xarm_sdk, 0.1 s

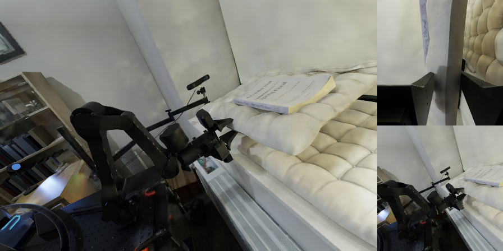R 451 25 163, 99 11 10, 10 0 -99, 30. Camera 322 -384 411, -1 91 -42, 91 -17 -38
arm.set_servo_cartesian([451.0, 24.5, 163.2, -84.1, -0.7, -84.0])
arm.set_gripper_position(297)

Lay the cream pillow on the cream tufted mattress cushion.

arm.set_servo_cartesian([453.8, 14.6, 161.3, -84.4, -0.6, -85.5])
arm.set_gripper_position(0)
